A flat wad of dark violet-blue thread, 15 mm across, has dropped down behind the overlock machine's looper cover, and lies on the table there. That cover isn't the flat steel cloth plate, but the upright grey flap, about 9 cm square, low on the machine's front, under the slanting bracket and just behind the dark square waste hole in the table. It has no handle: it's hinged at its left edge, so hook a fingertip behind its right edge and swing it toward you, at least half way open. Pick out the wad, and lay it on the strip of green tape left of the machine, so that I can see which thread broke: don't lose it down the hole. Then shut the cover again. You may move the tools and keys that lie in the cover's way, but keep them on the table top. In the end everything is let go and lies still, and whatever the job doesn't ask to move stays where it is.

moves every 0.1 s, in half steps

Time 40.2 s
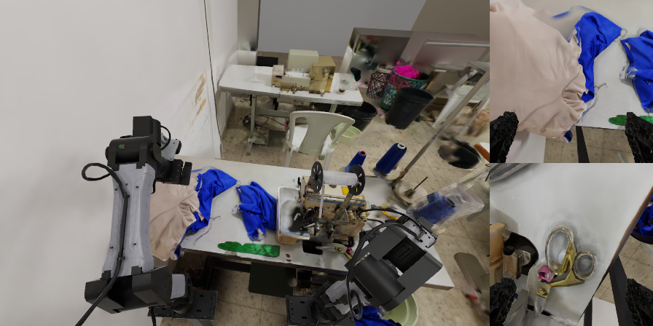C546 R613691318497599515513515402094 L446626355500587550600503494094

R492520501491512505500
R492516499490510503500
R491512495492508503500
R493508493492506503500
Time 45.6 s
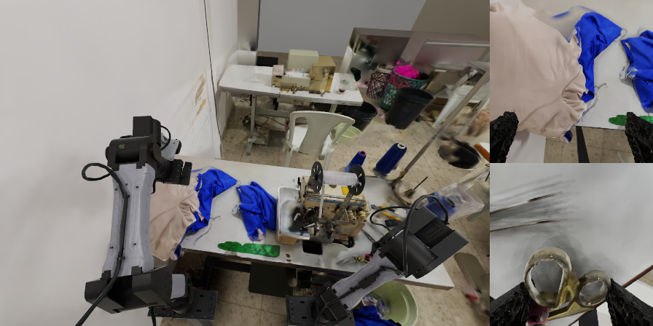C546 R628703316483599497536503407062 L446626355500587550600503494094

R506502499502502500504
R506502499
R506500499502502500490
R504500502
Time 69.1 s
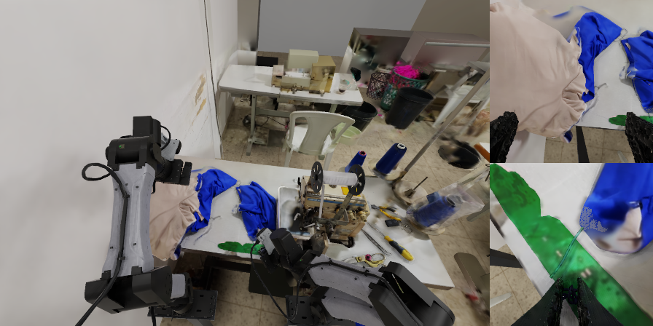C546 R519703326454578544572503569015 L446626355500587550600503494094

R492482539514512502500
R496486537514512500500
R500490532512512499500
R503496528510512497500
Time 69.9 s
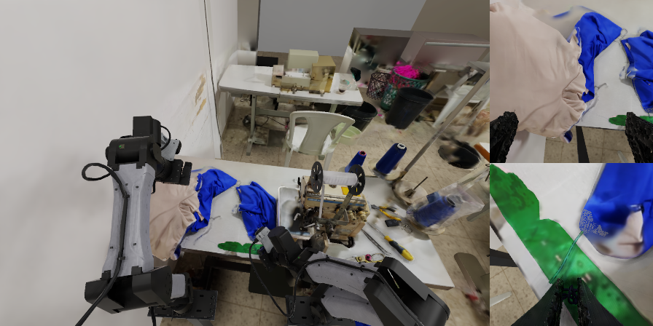C546 R518703327455579543572503569015 L446626355500587550600503494094

R507498523510512497500
R507498523510512497500
R508498521510510497500
R508498519508508497500
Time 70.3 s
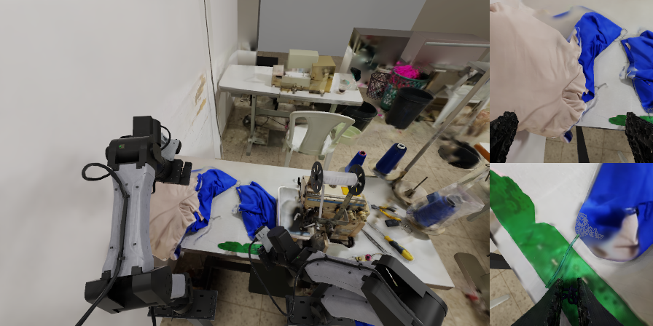C546 R518703328457578545574502568015 L446626355500587550600503494094

R508498513506506497500
R505498509504504498500
R503498506
hold
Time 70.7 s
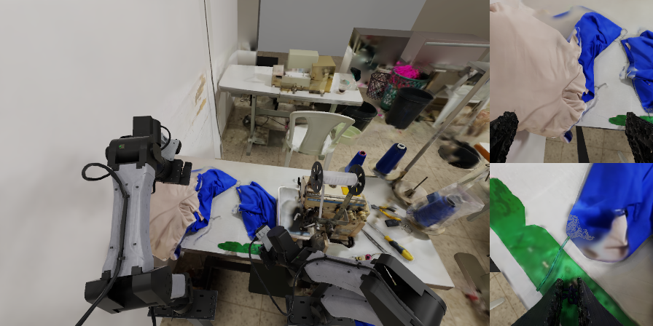C546 R519703330459578548575499566015 L446626355500587550600503494094

hold
hold
hold
R498498500500500502516
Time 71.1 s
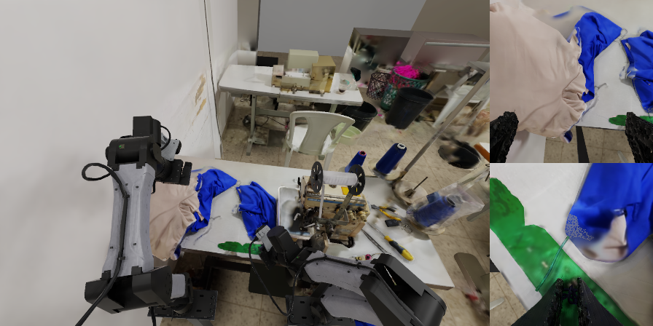C546 R519703330459578548575499566018 L446626355500587550600503494094

R498498500500500502516
R498498500500500502509
hold
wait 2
R500480496509498509500
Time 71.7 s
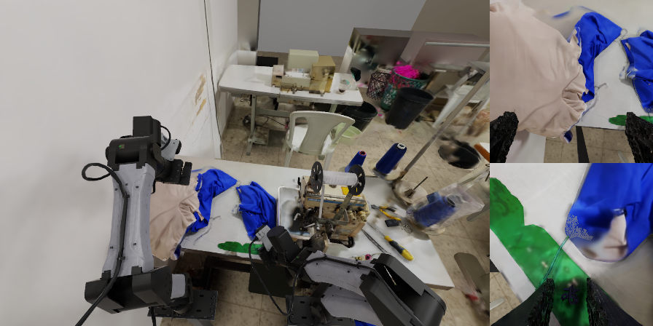C546 R519703330459578548576499565030 L446626355500587550600503494094

R503462492518498518500
R519446474515500512490
R534446458504502500490
R552450442492504487485
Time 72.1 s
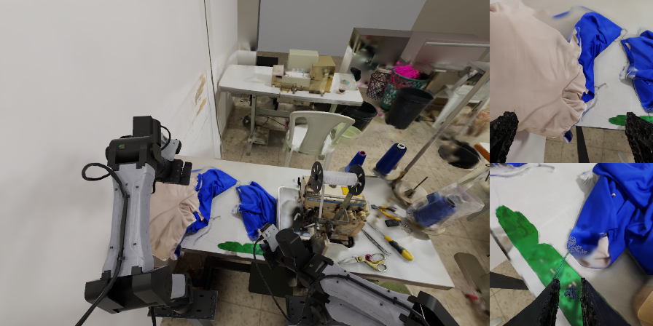C546 R520691328452567557576499565018 L446626355500587550600503494094

R566458428481506476490
R578450423479508470485
R589448416478510466489
R599448414478510464500
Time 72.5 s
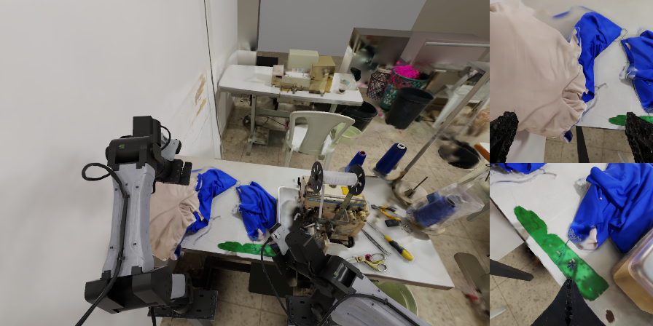C546 R527676319457570556577497564000 L446626355500587550600503494094

R607448416478512464500
R615446427478514464500
R615442433480514466500
R614446443484516468500
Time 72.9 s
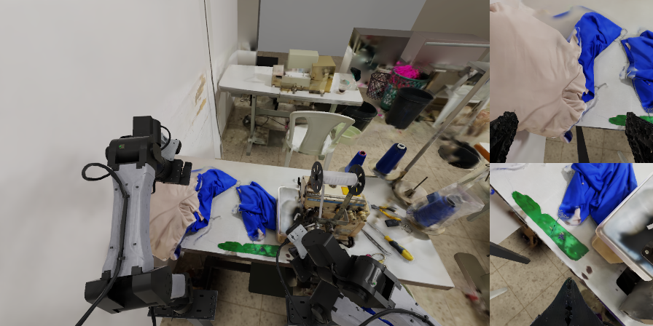C546 R540662311468577555581493558000 L446626355500587550600503494094

R609452452487514469500
R592472460489510471500
R566486462487502477500
R534498464486486481500
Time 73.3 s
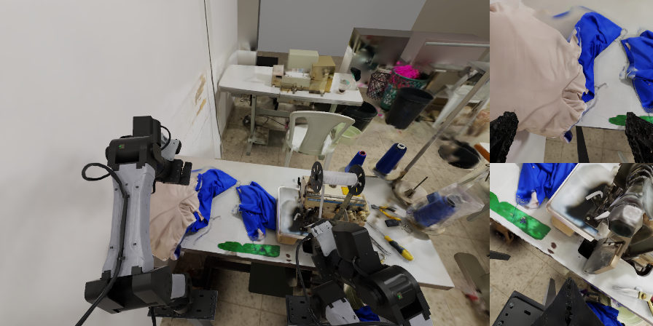C546 R557655309490581558590483540000 L446626355500587550600503494094

R519500472487480487500
R514498480491480491500
R507498487493476493500
R508496497498472496500
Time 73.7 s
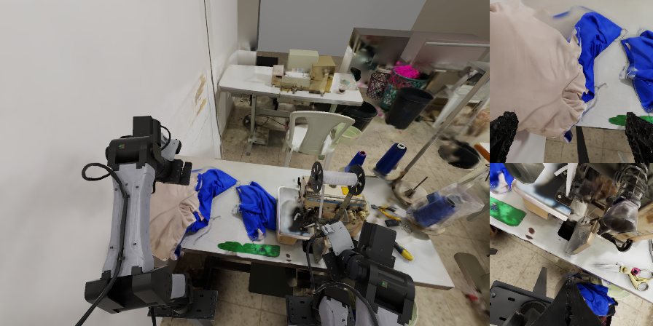C546 R566654307502584554593478531000 L446626355500587550600503494094

R511494507502470496500
R530490515506478499500
R535484522510472503500
R531482525515474504500
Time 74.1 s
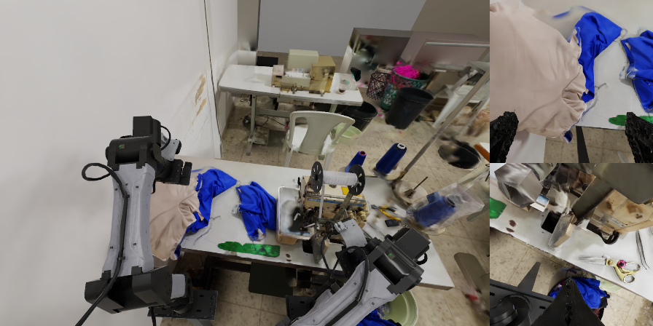C546 R577654308506586551593477528000 L446626355500587550600503494094

R536490520517474508500
R540500516519476510500
R544504513521480512500
R529524507520476516500
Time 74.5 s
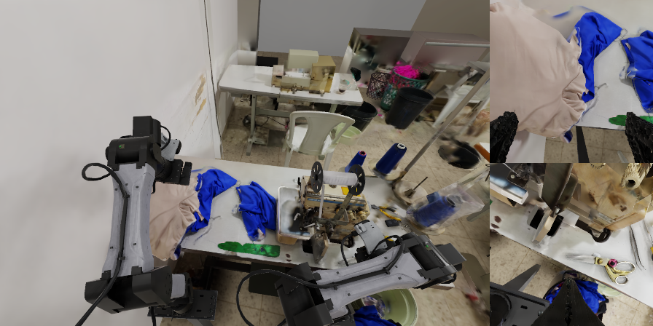C546 R588656308499584554594482530000 L446626355500587550600503494094

R516544502518476518500
R508554497516478518500
R487568506514476521500
R474574515512476521500
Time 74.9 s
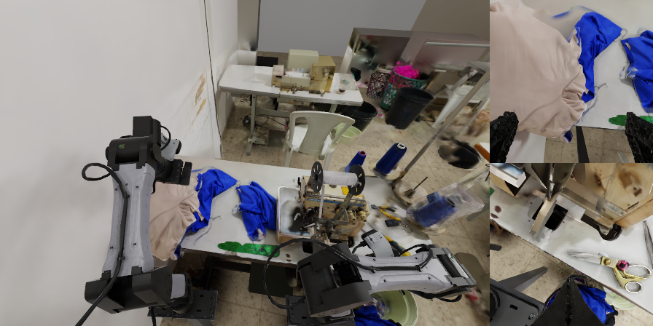C546 R592665306488583554593490536000 L446626355500587550600503494094

R464574522510480521500
R450570524506476521500
R440568523504472520500
R436560519502472520500
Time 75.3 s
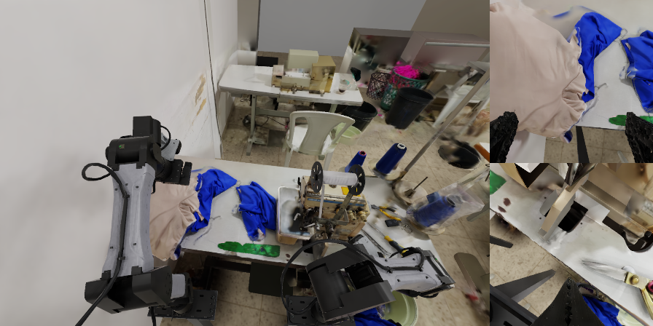C546 R587679308473582551587499549000 L446626355500587550600503494094

R431558514500470520500
R426558508498468522500
R430550504498472520500
R434544501500474520500
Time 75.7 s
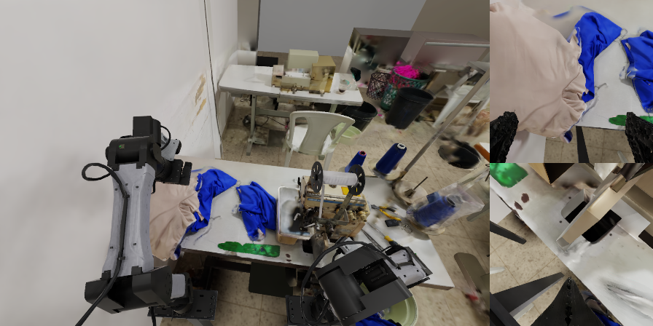C546 R579688310461581544579505561000 L446626355500587550600503494094

R437536499502476518500
R437532497502478520500
R441524496502482520500
R446516500504486518500
